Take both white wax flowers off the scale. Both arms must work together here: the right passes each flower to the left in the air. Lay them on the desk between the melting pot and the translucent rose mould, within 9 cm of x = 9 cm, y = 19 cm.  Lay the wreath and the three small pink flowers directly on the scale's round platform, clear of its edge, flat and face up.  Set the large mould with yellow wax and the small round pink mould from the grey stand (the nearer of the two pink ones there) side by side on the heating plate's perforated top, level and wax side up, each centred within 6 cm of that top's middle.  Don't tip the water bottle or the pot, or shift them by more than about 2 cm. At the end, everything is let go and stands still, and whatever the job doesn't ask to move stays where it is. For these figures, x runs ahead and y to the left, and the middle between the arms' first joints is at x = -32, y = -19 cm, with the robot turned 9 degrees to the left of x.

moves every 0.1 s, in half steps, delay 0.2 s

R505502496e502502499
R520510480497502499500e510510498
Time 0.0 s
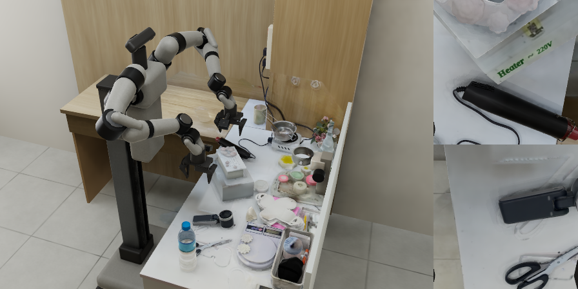C534 R484781596498600502594502465089e417694561 L517779678501600500406501533090e485693748

R542516463495506498500e523518498
R562522449492508496500e533528498
R577526442492510495500e543536501
R589528435493512494500e550542503
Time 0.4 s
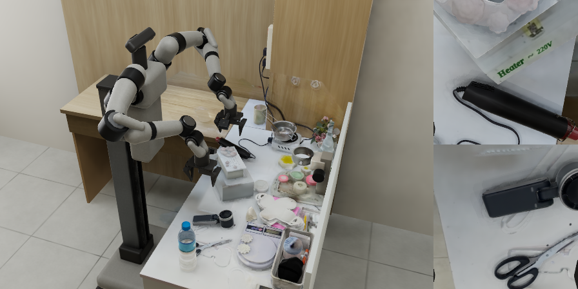C534 R491782589500600498592499461089e420696561 L517779678501600500406501533090e485693748

R594530431495516493500e555546505
R596532431496518495500e559550510
R592534432499520496500e561554516
R584536439501522497500e561554520
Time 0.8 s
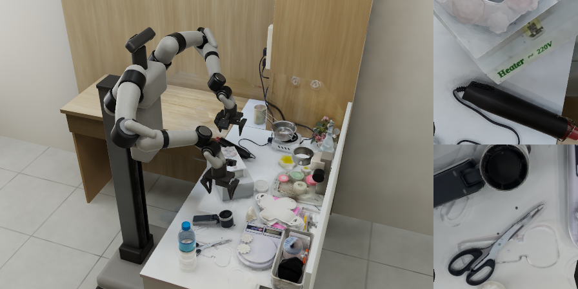C534 R510786573505600492586492450089e430704562 L517779678501600500406501533090e485693748

R571540444504524499500e558552524
R556546456507524502500e555550527
R543548465508522504500e551546528
R528550477508520505500e545542528
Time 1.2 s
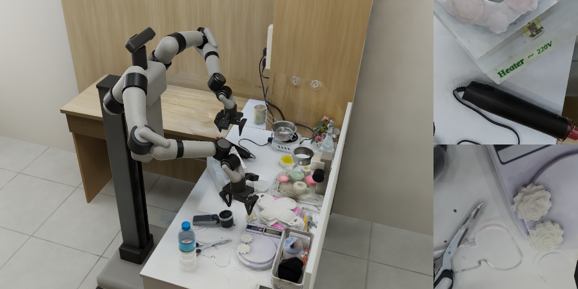C534 R526792559506600493576491435089e441713566 L517779678501600500406501533090e485693748

R517550487511518507500e538536529
R508546493511516507500e530530525
R503538497508512505500e522524520
R501526502505506502500e513516512
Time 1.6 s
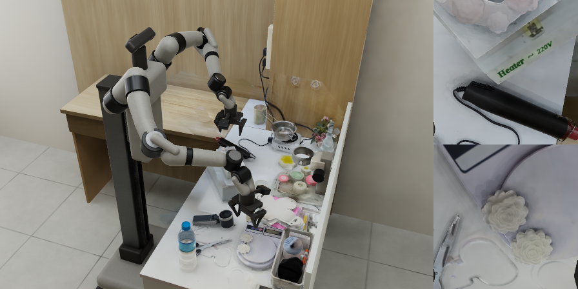C534 R530799554502600498566497425089e448719570 L517779678501600500406501533090e485693748

R498516505e504508505
R497510503
R497510503
R497508503
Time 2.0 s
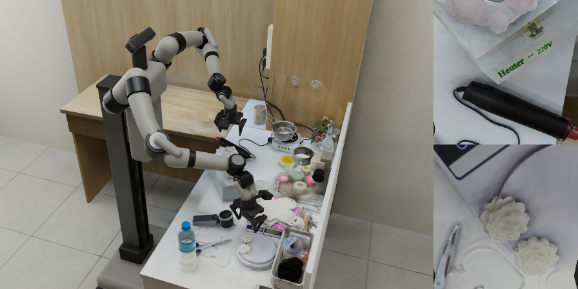C534 R530802554501600500564499423089e450721572 L517779678501600500406501533090e485693748

R497510503
R497508503
R498506501
hold
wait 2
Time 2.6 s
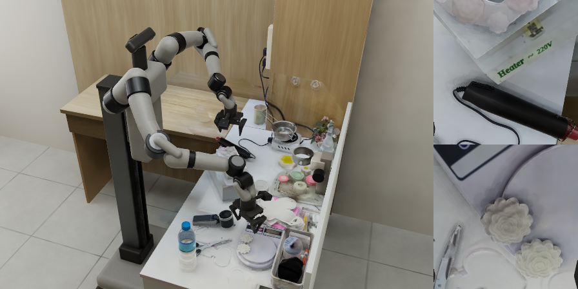C534 R530803554501600501564500423089e450722572 L517779678501600500406501533090e485693748

hold
R502512499
R503524501
R499532503501500502493
R498532501498500501493
R501530497498500501491 L502490495493498498500e491476499
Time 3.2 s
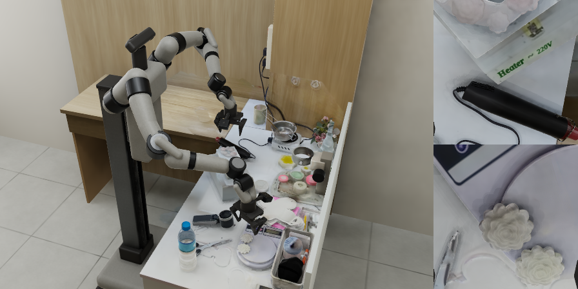C534 R530807555500600502564501423086e451723574 L517779678501600500406501533090e485692748

R502530499 L504478492487494494500e484466504
R502532499500500500489 L511468490483494489500
R503532501500498500492 L512468491483494489500
R502532499 L506472487482494492495
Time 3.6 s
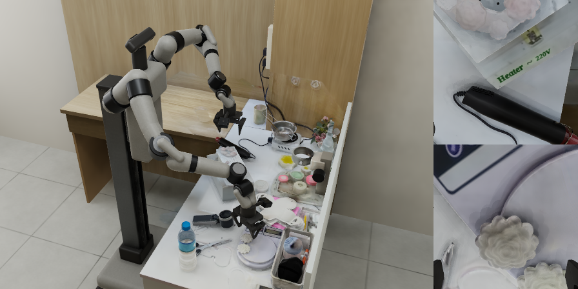C534 R531812555500600501563501423074e453726576 L518776677504600494405506530090e483689749

R502530499 L507476489483492494495
R502522499 L508478486483492494495e480470503
R500516500 L508478482482492492500e480468499
R499510498 L517476481481492490500
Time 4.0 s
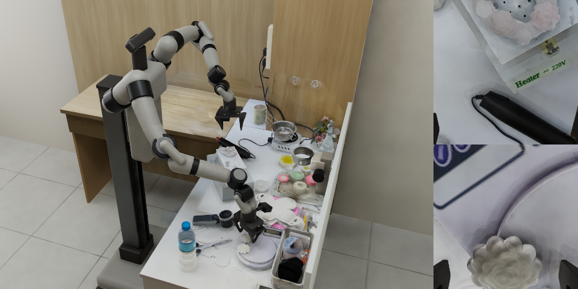C534 R531818555500600502564501423069e455729578 L518771674509598482404513524084e479685751

R499508498 L520476473481494490500
R499508498498500501486 L515484477482494492500
R497508499498500501486 L513488476482494492500
R494508502498500501479 L513490476483492494494e498490494
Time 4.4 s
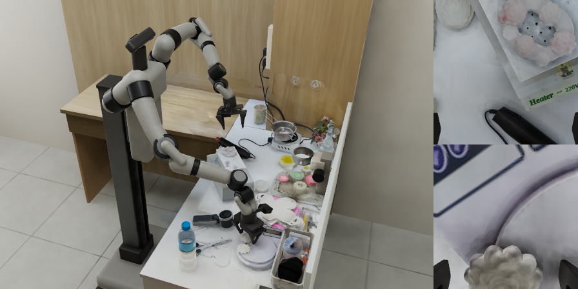C534 R532819555501600501564500423063e456730579 L521767669516594470404522518082e477682751

R494508502501500502487 L511490472483494494494e501488491
R489498500501500502493 L520486473484494491495
R492484503501500502495 L518484468481494490500
R491474499501502502495 L513490472483492494500
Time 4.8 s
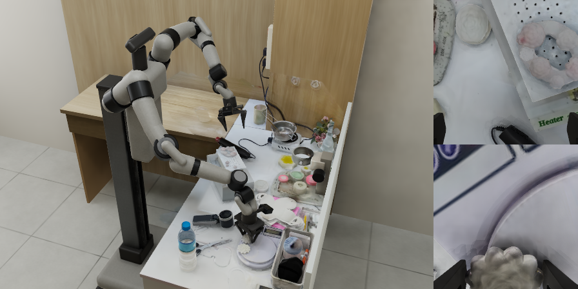C534 R532819554502600500564499423047e456729579 L524765665522589461405528510076e477681751

R492468490499504503495 L514490474483492494500
R495466487498502501505 L512490474483494494500e505496492
R498468490 L511492479485496495500e505494490
R497476491 L509492484490496495500
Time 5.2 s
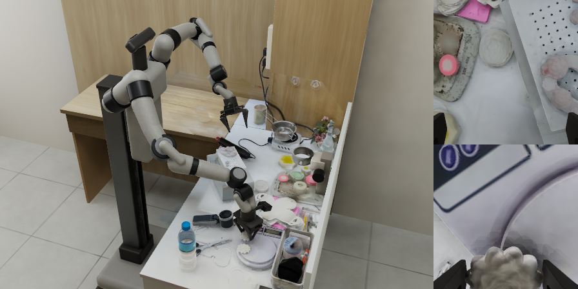C534 R531815556501600501564500423047e454728577 L526763660529583452406533501075e478682750

R494486489 L510490486493498494500
R495486491 L507494489495498498494
R495484493 L506494487492498496494
R497482492 L508492486492498496500
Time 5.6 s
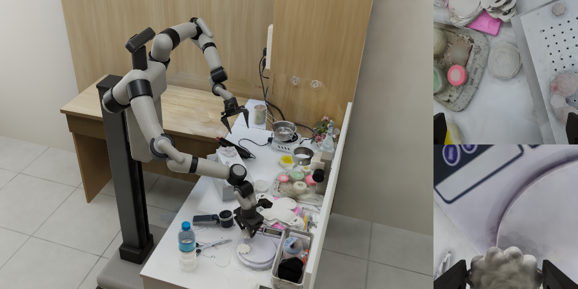C534 R531813555501600501564500423047e453727576 L527763658531580449406535498072e479682750

R497482492 L507496489493498498500e503492490
R495482493 L509494488492496496500e505490490
R495486493 L507492491496498495500
R495490491 L503492490
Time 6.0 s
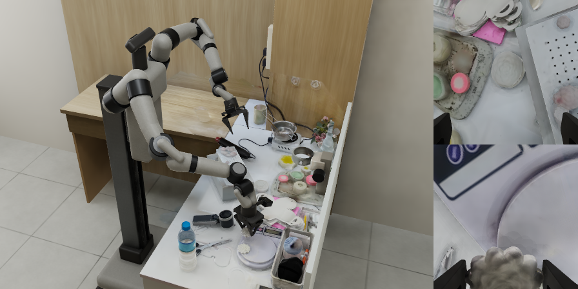C534 R531811556501600501564500423047e453726575 L528763656533577446407536494068e479682749

R495494493 L501498497
R495494493
R495494493
R495494493
R498494494
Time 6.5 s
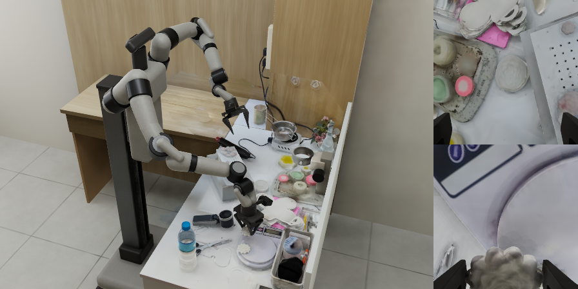C534 R531810555501600501564500423047e452725575 L528761655534576445407537494068e479681748

R499498496
hold
hold
hold
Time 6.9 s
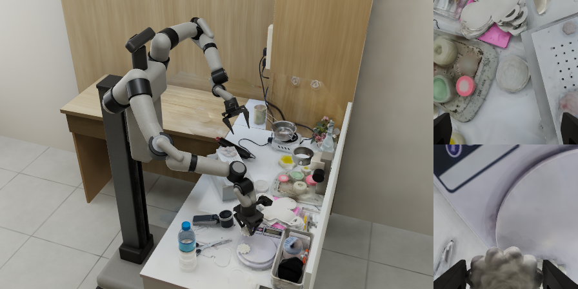C534 R531809555501600501564500423047e454723575 L528761655534576445407537494068e479681748

R525470521508504497500e513488506
R582390579528512490500e541456519
R648288659554514478500e571418536
R625326627539504477500e554436531
R610302654542498480500e552428538
R571302676554498491500e548426544
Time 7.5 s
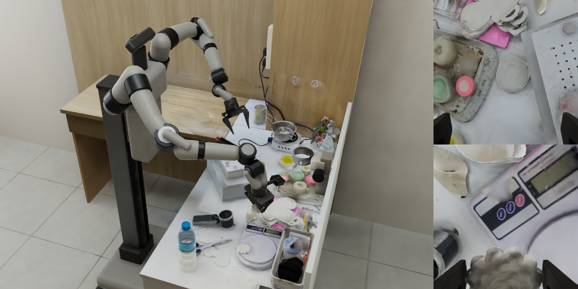C534 R551778576513596525560513421047e460714579 L528761655534576445407537494068e479681748

R554350629539494490500e534446534
R540384592519490489500e522458526
R507468536510498498500e508488510
R500496511
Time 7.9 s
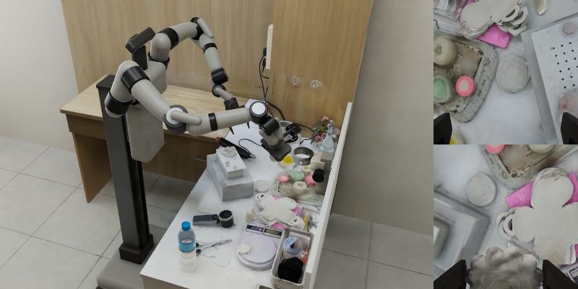C534 R560750601516585549563530428047e467703585 L528761655534576445407537494068e479681748

hold
R502502495
R503502497
hold
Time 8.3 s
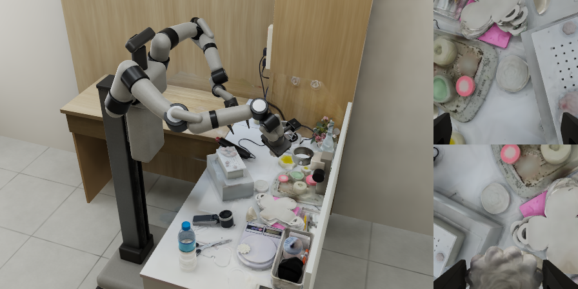C534 R560749602515584553562533429047e468702586 L528761655534576445407537494068e479681748

hold
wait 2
L501502491e506506498
L501504468497506497500e522520490
L499504434493514494500e542542480
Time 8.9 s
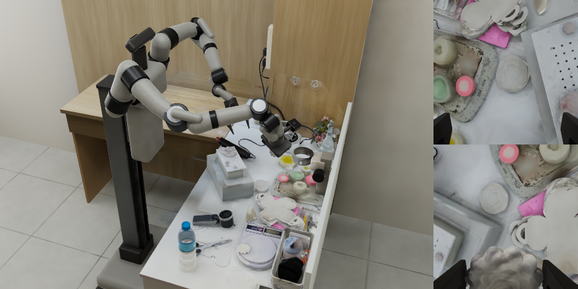C534 R560750602515584552562533429047e468702585 L528761655534576445408538494068e481683747

L500506406490518491500e558566472
L495502382486518490500e567592463
L494492368478514491500e564616453
L499478364471508489500e553634448
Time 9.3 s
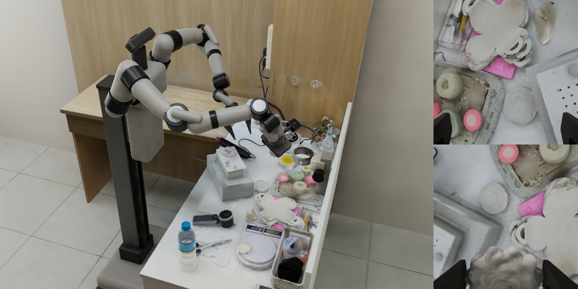C534 R560750602515584552562533429047e468702586 L530761637533569436410544501068e489694742

L504466371465500492500e537648444
L517454389461490493500e517654441
L537450420461480497500e496650442
L553454453462472501500e477638444
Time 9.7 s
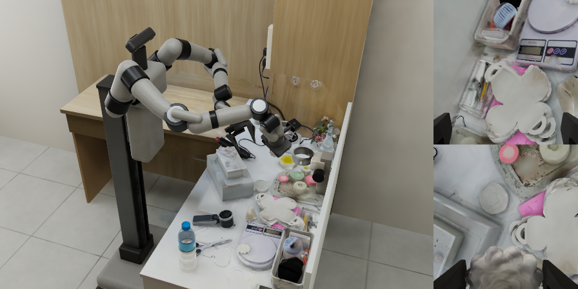C534 R560750602515584552562533429047e468702586 L534753612539549422415551490068e497719732

L562466484467468504500e467620450
L560480506474468505500e463600456
L549492518481472507500e465574468
L530498517489482506500e476544481
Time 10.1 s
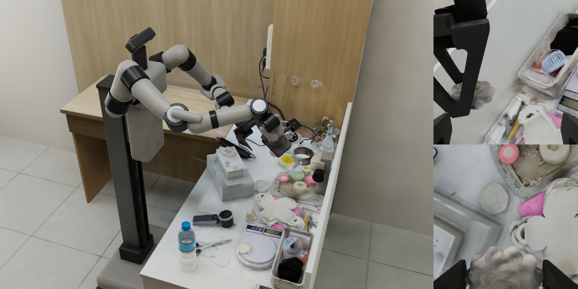C534 R560750602515584552562533429047e468702586 L546744607555531423420546461068e493742723

L512500509497492503500e488518491
L504498505
L504498505
L504498505
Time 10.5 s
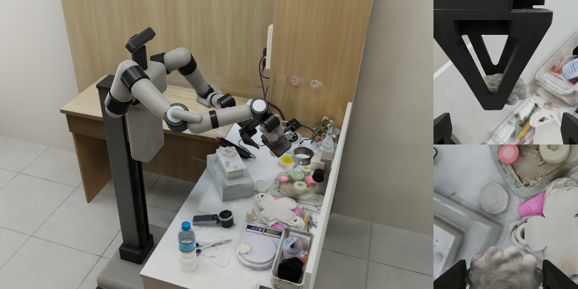C534 R560750602515584552562533429047e468702586 L549744608560529425422542453068e490749720

L504498505
L504498505
L501498504
hold
hold
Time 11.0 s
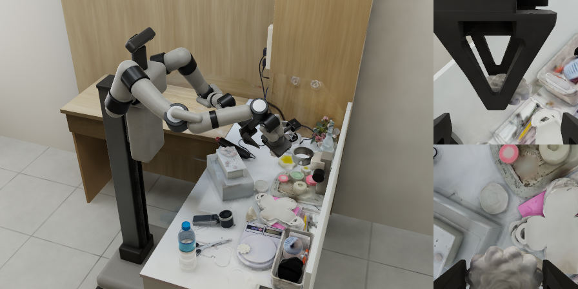C534 R560750602515584552562533429047e468702586 L550744609561529426422542453068e490749719

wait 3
R492498507 L506506493
R485494512 L514510486
R478492516 L517512481
R477496508 L513508478e497514475
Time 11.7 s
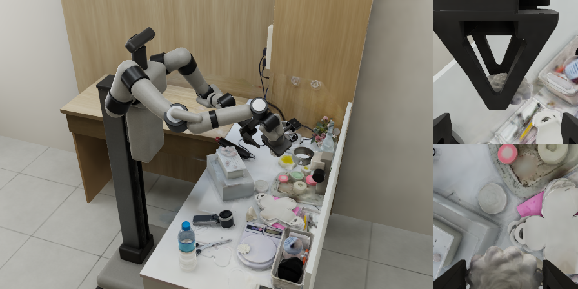C534 R559748604516584552563531429047e467702585 L551746609562530427423542452068e490750718

R476502509e486496486 L509504473e494516472
R476500511e486494486 L512510474
R482500504 L509512484498502501492
R491492499 L503504490498502501492
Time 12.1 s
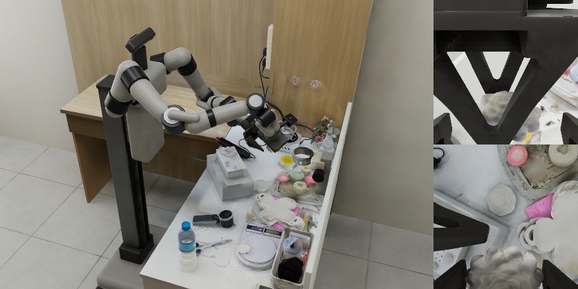C534 R555748607515584552563533429047e465702582 L555747605562529427423543452068e490751715

R493498498 L497498492498502501466
R495500498 L497500492500502500471
R495502498 L501500497500500500484e493510492
R495502498 L501502497500500500484e493510494
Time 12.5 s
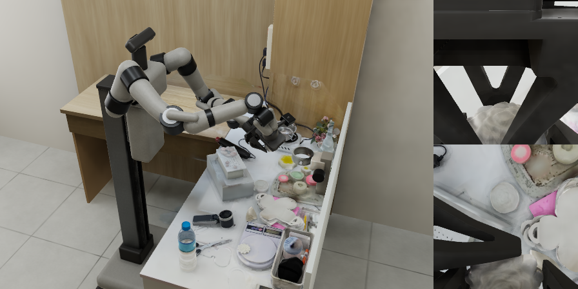C534 R555747607516584551563532429047e464702581 L555748604561529426423542453047e490752713

R494502500501502504516 L501498497498500501484
R496502500501502504516
R495488493501500502512
R496478489
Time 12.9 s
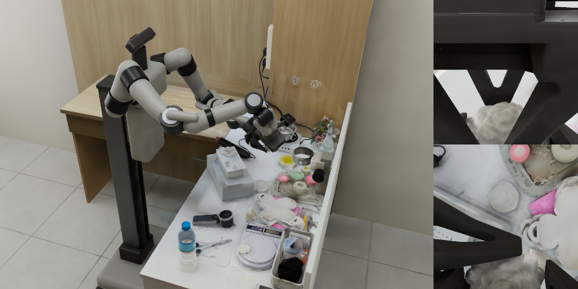C534 R555747607516584551562532428061e464702581 L555748604561529426423542453047e489753712

R496472482
R495474481
R496476482
R497480486 Le492510496
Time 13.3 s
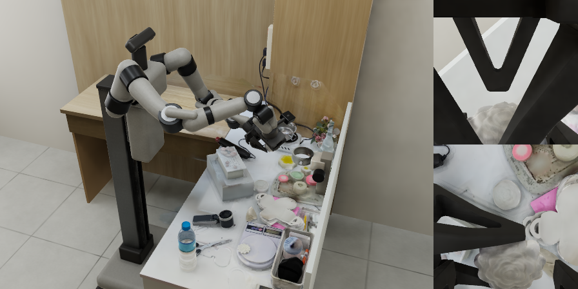C534 R554742605515584552562533429062e463699581 L555747604561529426423542452047e489753712

R498484488 Le492510495
R499490492e496478501 L497504499
R499492492e496478501
R501490491
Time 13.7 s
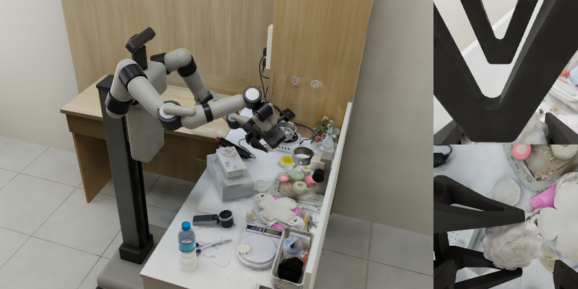C534 R553739603514584553562534429062e462696580 L555748604561529426423542452047e488754712

R503488490
R501490491
R499490492
R500492494
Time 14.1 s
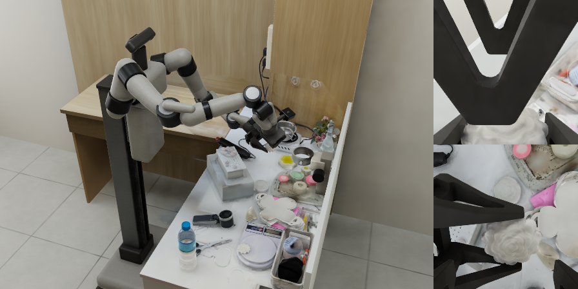C534 R553738602515584552562533429062e462694580 L555747604561529426423542452047e488754712

R500496496
hold
hold
hold
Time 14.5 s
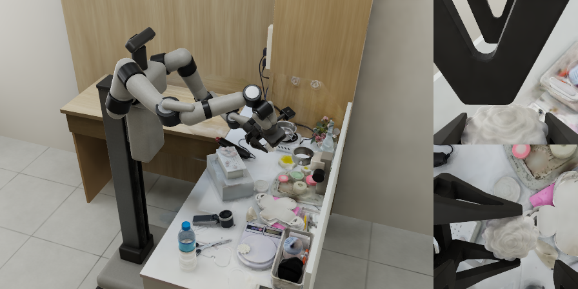C534 R553737601515584552562533429062e462693580 L555747604561529426423542452047e488754712

L507520512501500504490e496502512
L524576549504496516490e483508536
L544646603505492530490e467514567
L552716664508486544490e449514600
L539748716509480552490e435504618
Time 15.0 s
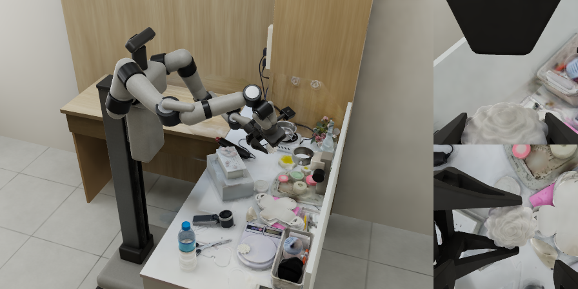C534 R553737601515584552562533429062e462693580 L559758612559534427420534451047e485755718

L514658644507486531490e457498575
L505640664506484528490e455488576
L498630703494480530490e446476590
L507612683506480521490e459474573
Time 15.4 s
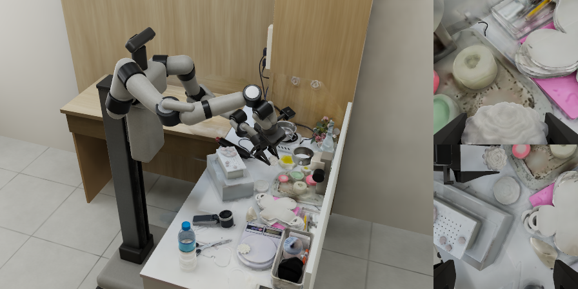C534 R553737601515584552562533429062e462693580 L563793642554551433418513444047e475755736

L483608681508482523490e462468565
L483558668493482515490e462460565
L505550724503476509490e467444572
L493540671505484509490e476452551
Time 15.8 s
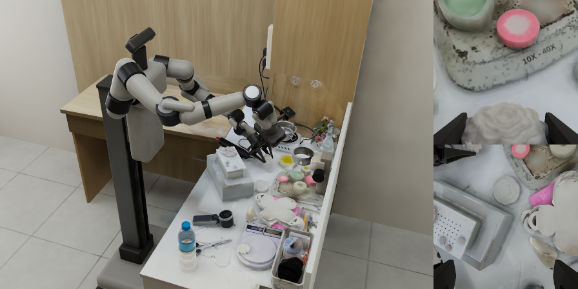C534 R553737601515584552562533429062e462693580 L565813682556558441427501432047e467751748

L489514585500494504490e487472528
L496504536e496486512
L504494511
L506494504
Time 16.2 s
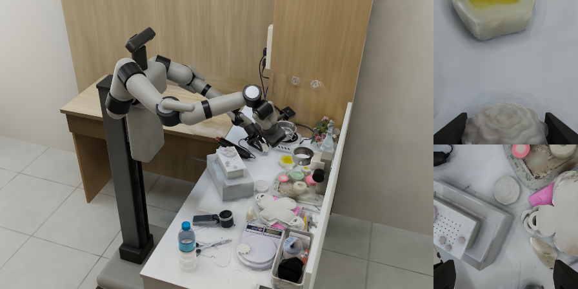C534 R553737601515584552562533429062e462693580 L562819705557563447432499426047e463744756

L508494504
L508494504
L506494504
L505496502
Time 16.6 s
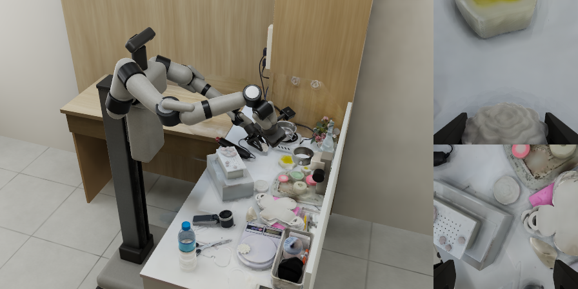C534 R553737601515584552562533429062e462693580 L562819705557563447432499426047e463744756

L503496503
L503498501
hold
hold
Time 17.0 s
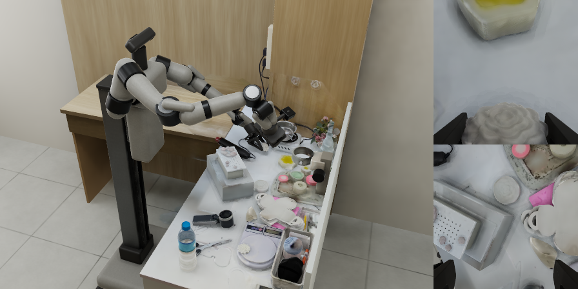C534 R553737601515584552562533429062e462693580 L563819706557562447432499426047e463743756

R499518481497502499500e496510495
R500570430489508500500e489534483
R489642361475518503500e481566471
R459714308467524508500e467596461
R459654372479516508500e473568472
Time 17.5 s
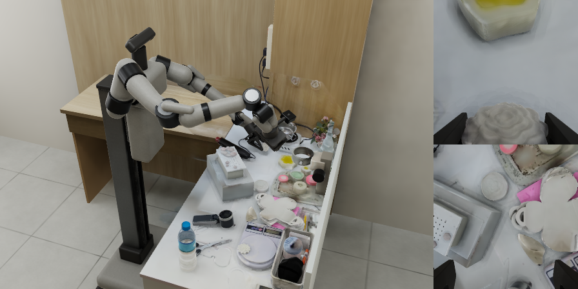C534 R554746589519588543560524424062e460698578 L563818706557562447432499426047e463743756

R439660373477514508500e468570476
R424676351464508507500e459578477
R382712335461508516500e449592476
R397652399479508518500e462562484
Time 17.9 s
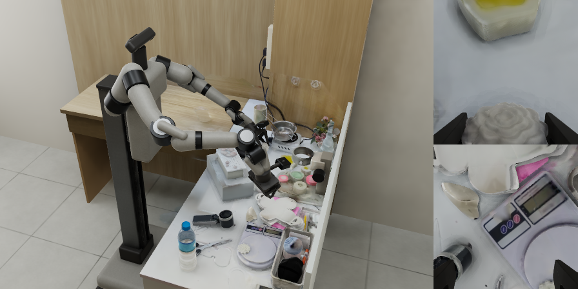C534 R546779560520596521553507416062e454712573 L563818706557562447432499426047e463743756

R424602438485502512500e469544490
R467550457485498501500e481526494
R475536473492500501500e486518497
R479524495
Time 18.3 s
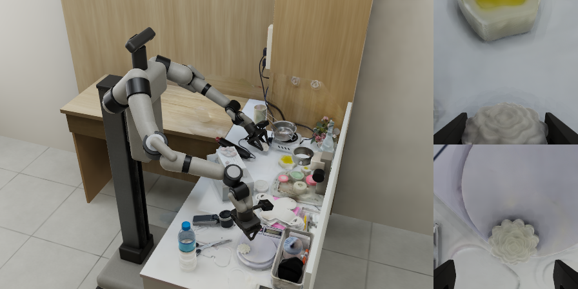C534 R529803542511599506550500413062e448722571 L563818706557562447432499426047e463743756

R496506500
R498502494
hold
hold
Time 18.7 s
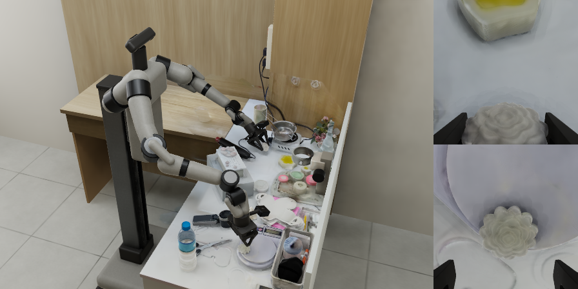C534 R526807541509599506549501413062e447724570 L563818706557562447432499426047e463743756

R500512500
R502522499
R503530501
R503534509
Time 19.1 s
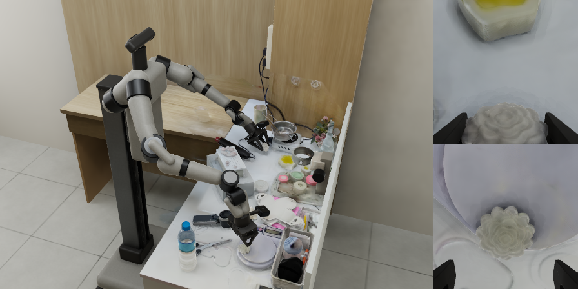C534 R526808540510599505549499413062e448724571 L563818706557562447432499426047e463743756

R506534511502500499507
R508532510502500499507
R505532509502500499505 L500510500
R504532511 L502522499
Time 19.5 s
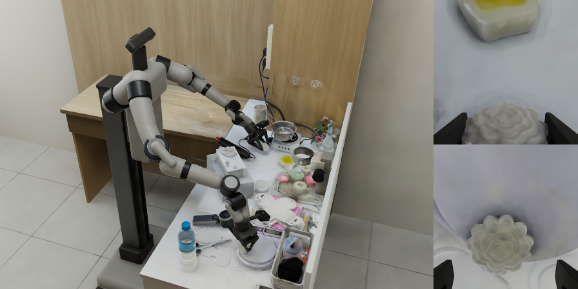C534 R527813540510599505549499413068e450727573 L563818706557562447432499426047e463744756

R503526509 L500530494
R503520509 L494534485
R505514509 L498530488498500501504
R505512507 L501528491
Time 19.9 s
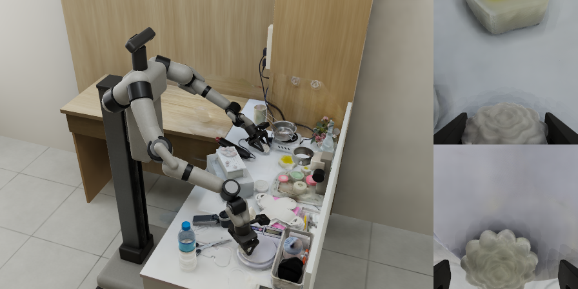C534 R527818540510599505549500413068e452729575 L564823706558563448433500426047e464746754

R503510508501500502487 L495524493498502501514
R502508506501500502487 L489524498
R503506508502500499478 L487520499500502504517
R503506508502500499487 L487514494499502503508
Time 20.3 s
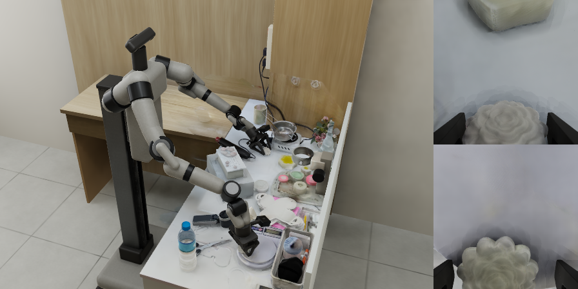C534 R528819540509599505549500413055e453729576 L565826706559561448433501426059e464749752

R500500500500500500492 L500500500500500500505
R500500500500500500494 L500500500
R501500502500500500494
R501500502500500500494 L496504500
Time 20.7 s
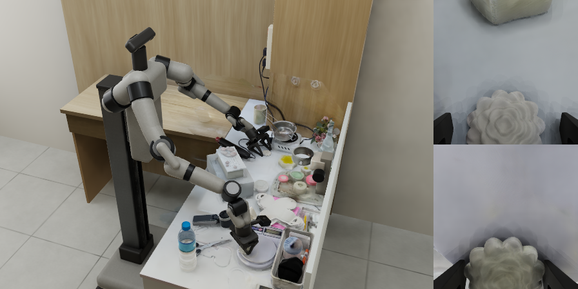C534 R528819540509599505549500413048e454729576 L565826706559561448433501426067e464749751

R498490501500500500504 L496494500
R498480501 L495482498
R497472499 L497472499
R495472498 L500474504
R499468496 L495478504
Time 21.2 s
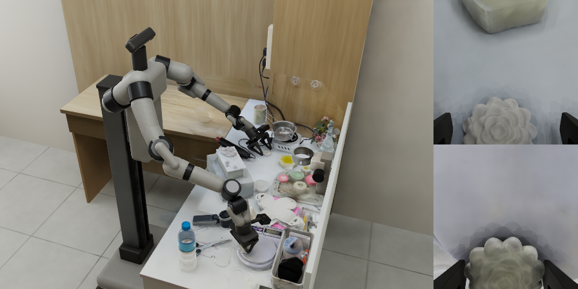C534 R527817541509599505550500413048e452728575 L565822705559560447433500426067e464748753

R499468498 L494480502
R497468499 L494478502
R497468499 L497478503
R500480500 L496488501
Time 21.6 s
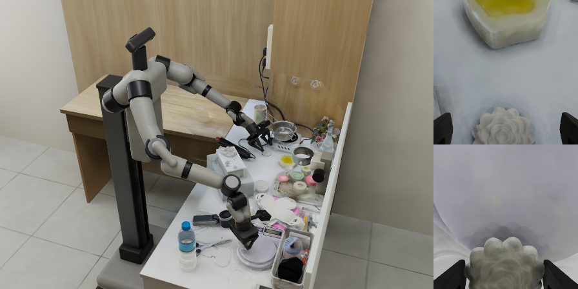C534 R527811540509599504550499413048e450726573 L565817706559560447433500426067e464744755

R497492499 L494500502
R497500503 L494506500
R497500503 L496504501
R497500503
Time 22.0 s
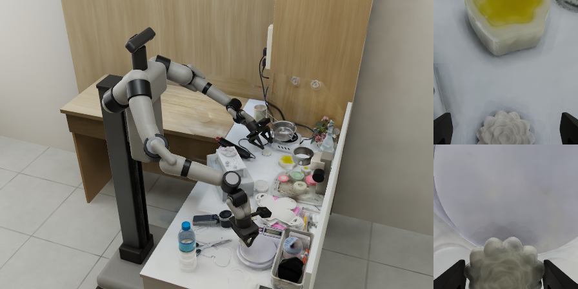C534 R528808540510599504550499413048e449725572 L565815706559561447433501426067e464743757

R497500503
hold
hold
hold
